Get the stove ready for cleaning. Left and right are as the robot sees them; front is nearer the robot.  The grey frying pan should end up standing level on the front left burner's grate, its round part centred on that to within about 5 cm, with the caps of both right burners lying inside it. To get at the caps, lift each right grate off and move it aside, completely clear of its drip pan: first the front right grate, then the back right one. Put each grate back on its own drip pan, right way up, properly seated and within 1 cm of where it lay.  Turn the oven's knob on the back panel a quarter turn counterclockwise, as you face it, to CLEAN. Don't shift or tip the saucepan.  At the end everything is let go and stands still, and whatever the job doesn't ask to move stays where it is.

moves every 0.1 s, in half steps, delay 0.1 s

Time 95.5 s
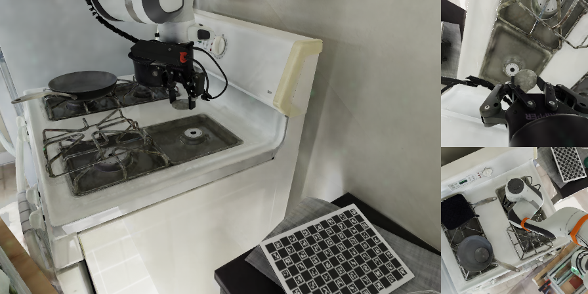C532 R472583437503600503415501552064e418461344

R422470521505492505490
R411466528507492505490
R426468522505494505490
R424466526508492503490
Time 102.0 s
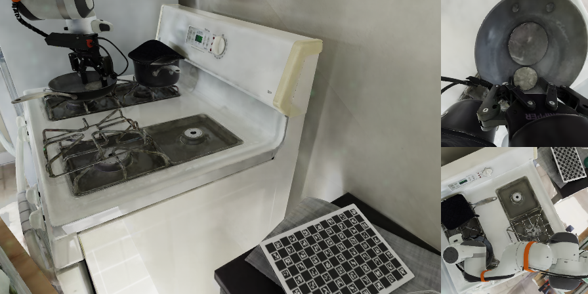C532 R393593490500600500404500529076e405485378

R499502496
hold
hold
hold
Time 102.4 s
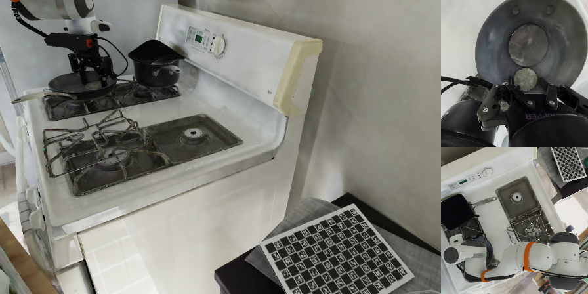C532 R393593489500600499404500529076e405484378

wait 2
R502474498504502501500
R505448495506502501500
R514412476520502501500
R522386455534502503500
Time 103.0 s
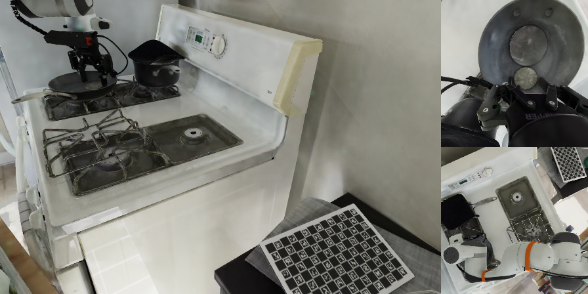C532 R394588490500600502404500529076e405480374

R531404426528504502500
R538430398518506502500
R540458388508508501500
R526480415506506503500
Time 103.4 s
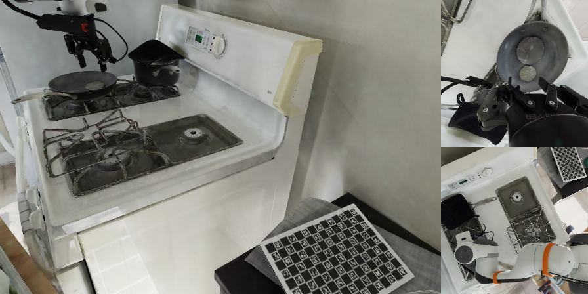C532 R400575480500599513405496531076e405468361

R525488421502506502500
R525492423502506502500
R529490419499508504500
R523488437501508504500
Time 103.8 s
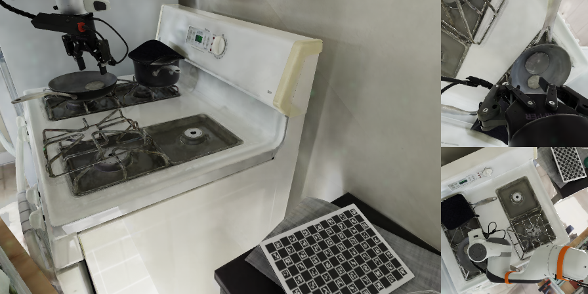C532 R404574467501599511406497535076e404462350

R525486435502508502500
R528484431502508502500
R531484422502508502500
R527484437502506502500
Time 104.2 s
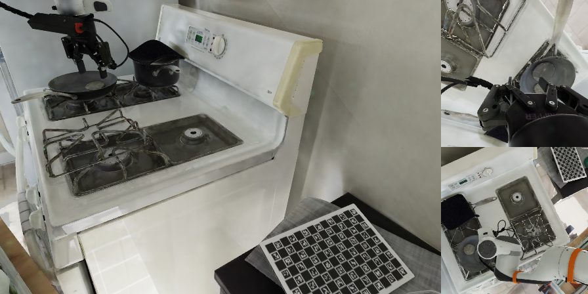C532 R408573456501600508408498538076e402458342

R529484433502508502500
R530486429500508502500
R531488420500510500500
R527488435500508500500
